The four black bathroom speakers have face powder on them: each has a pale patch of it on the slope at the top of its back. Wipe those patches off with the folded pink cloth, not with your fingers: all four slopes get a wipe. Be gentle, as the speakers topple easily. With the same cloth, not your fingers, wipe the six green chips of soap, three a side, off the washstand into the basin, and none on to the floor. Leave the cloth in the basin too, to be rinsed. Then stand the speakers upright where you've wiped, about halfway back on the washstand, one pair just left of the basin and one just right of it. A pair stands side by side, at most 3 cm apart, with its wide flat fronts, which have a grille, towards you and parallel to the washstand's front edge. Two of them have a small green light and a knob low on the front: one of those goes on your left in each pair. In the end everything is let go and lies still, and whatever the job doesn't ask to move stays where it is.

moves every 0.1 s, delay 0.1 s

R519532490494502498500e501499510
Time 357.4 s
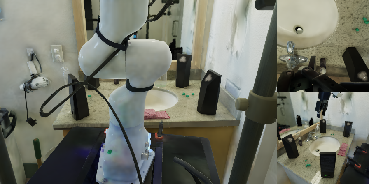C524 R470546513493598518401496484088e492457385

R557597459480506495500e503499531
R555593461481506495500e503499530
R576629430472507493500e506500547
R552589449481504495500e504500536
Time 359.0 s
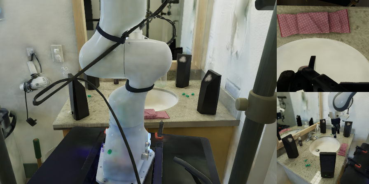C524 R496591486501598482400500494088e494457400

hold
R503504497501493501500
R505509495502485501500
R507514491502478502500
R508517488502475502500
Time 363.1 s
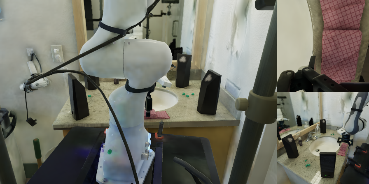C524 R511627470500600501514501401088e498463423

R500504502
R500502501
hold
hold
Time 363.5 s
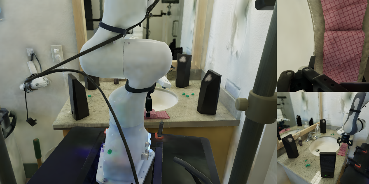C524 R511629470500600500513500401088e498464425

hold
hold
R500499500500500500460
R500499500500500500460
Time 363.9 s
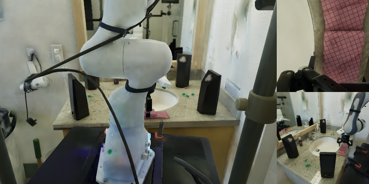C524 R511629471500600500513500401086e498464426

R500499500500500500460
R500499500500500500460
R500499500500500500460
R500499500500500500460
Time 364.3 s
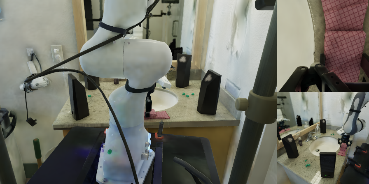C524 R511629471500600500513500401060e498464426

R500499500500500500460
R500499500500500500460
hold
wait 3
R500480503
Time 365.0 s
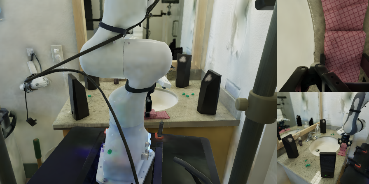C524 R511629471500600500513500401060e498464425

R500462506
R492446508498502501490
R484436508497505502490
R470434508495509503490
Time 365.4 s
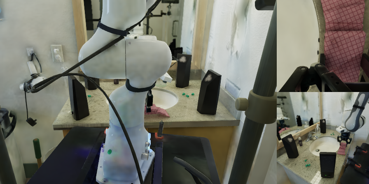C524 R512621473501600499514499401060e498461416

R462436507492513503490
R452441507489516503490
R447444508487518503490
R443447510486519503490
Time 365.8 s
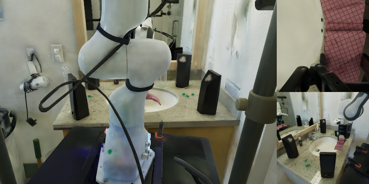C524 R501603476496600492503492400060e499457397

R441449511485520504490
R442451511484521504490
R443452511484521503490
R445456509484520503490
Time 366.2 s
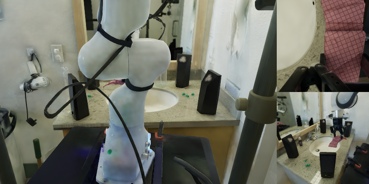C524 R484587480488598481486480403060e498457393

R446459507484519503490
R448464505484518502490
R449468503484517502490
R451473501485516501490
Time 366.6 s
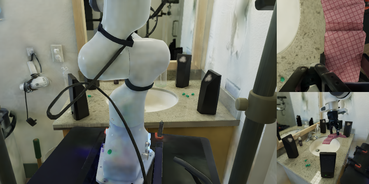C524 R468574481479594472471467410060e496457394

R453476499486516501490
R466485499489512500490
R467487496489511500490
R466487493488511501490
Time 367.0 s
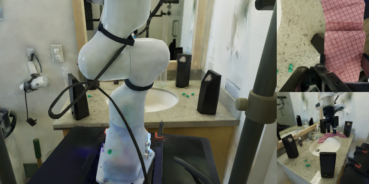C524 R455566481473590467461458418060e495457396

R460485490488512501490
R457485489488513501490
R469489492490509500490
R472490492490509499490
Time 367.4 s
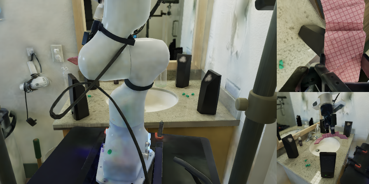C524 R445562478466586463454450426060e494457396

R474491492490509499490
R474491492491509500490
R480494494492506499490
R482495494493505499490
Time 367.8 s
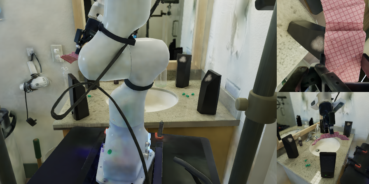C524 R438559476462584461450446432060e494457396

R484495495493505499490
R484495495493505499490
R485495495493505499490
R486496495494505499490
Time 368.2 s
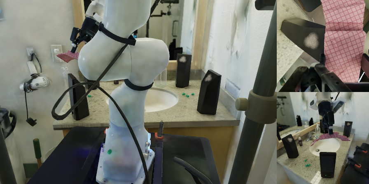C524 R434557475460582460449443436060e493457396

R487496496494504498490
R487496496494504498490
R488496496494504498490
R490497496494503499490
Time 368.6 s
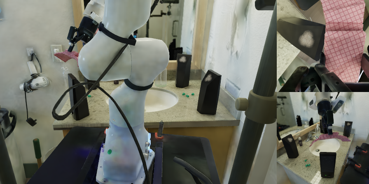C524 R431556475458581459447442438060e493457396

R493498497495502499490
R495499498495502498490
R496500498496502498490
R496500498496502498490
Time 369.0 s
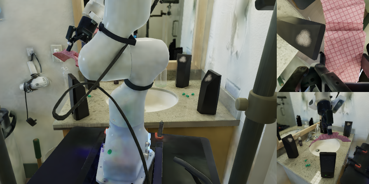C524 R430556474458581459447441439060e493457396

R496500498496502498490
R497500499496501498490
R498500500497501499490
hold
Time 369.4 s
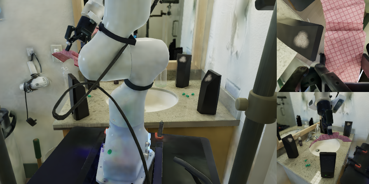C524 R429556473458580457445440441060e493457396

hold
hold
hold
hold
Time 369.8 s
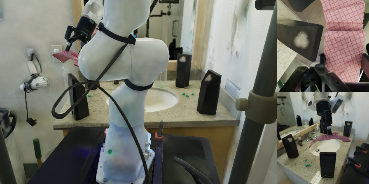C524 R429556474458580456445440443060e492457398

hold
hold
R505513501502505498490
R510526504504510496490
R514539506505514494490
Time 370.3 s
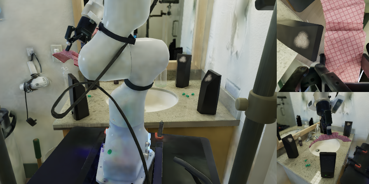C524 R429556474458580457443440444060e492457398

R517547505507517493490
R518549503507518493490
R518549502508518493490
R514543500507516494490
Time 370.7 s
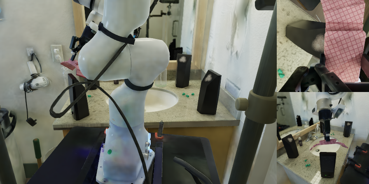C524 R433569477457584466432446451060e492457398

R510538498507513494490
R503530494505509496490
R497525493504506497490
R498522495504503498490
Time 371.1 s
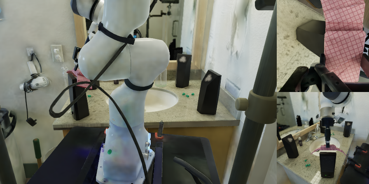C524 R435579477458587474424450458060e491457398

R502522498504502498490
R506523501503501498490
R509525502503501498490
R511526503503500499490
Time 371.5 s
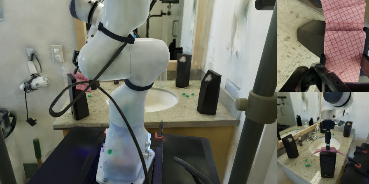C524 R435583477458587476423451459060e491457399

R513526504
R516525505503499500490
R517524505503499500490
R518514505503498499490
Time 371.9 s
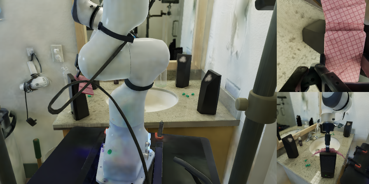C524 R437587478458588476422452460060e490457402

R517505505503498499490
R516488507503497499490
R516475508504496499490
R514466512505492498490
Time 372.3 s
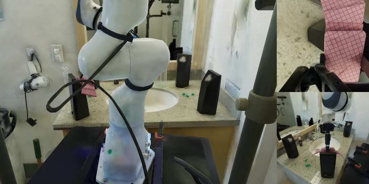C524 R440588480457587477422451461060e490458403

R512462516506489497490
R506465522508483496490
R500471528510479495490
R496476532511475494490
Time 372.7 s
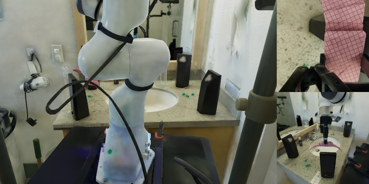C524 R441577486460589478425455451060e491457401

R492481535511473494490
R490484537511471494490
R490486540511471494490
R490486541511471494490
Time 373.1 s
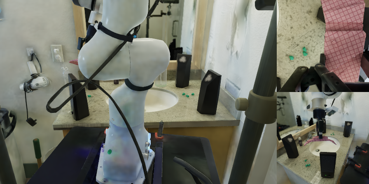C524 R438569496469593480437464431060e490458404

R490485542511471493490
R489484542511471493490
R489483543511471493490
R489482543511471493490
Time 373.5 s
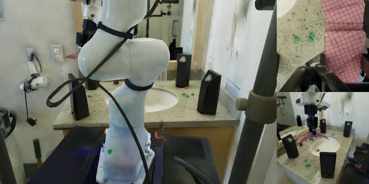C524 R434563507478596484456475414060e487459411

R489482544511471493490
R489482544512471494490
R488482544512471494490
R488481544512471493490
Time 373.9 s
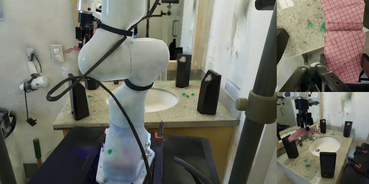C524 R430557518485598490478487403060e484461417

R488481544511471493490
R491487533508478494490
R492488532508479494490
R493489530508480494490
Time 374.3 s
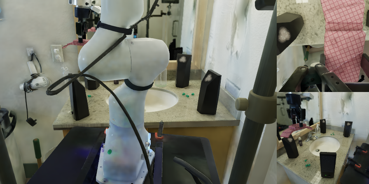C524 R427552528490599497500497400060e482463422

R493488529508480494490
R494491522506485495490
R495492519505487496490
R496493518505488496490
